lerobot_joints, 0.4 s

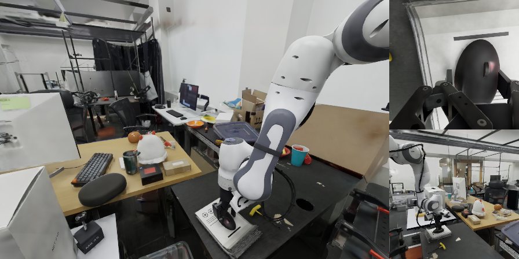R joints 19 56 0 -113 -1 167 28, 514 185 48, -2 0 -100, 17 99 0, 60. Camera 241 588 615, 72 -60 -36, -64 -77 0
{"j1.pos": 19.3, "j2.pos": 55.6, "j3.pos": -0.2, "j4.pos": -112.8, "j5.pos": -0.6, "j6.pos": 167.2, "j7.pos": 28.1, "grip.pos": 69}

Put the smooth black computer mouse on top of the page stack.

{"j1.pos": 20.5, "j2.pos": 56.2, "j3.pos": -0.9, "j4.pos": -112.1, "j5.pos": -0.3, "j6.pos": 168.1, "j7.pos": 29.6, "grip.pos": 22}
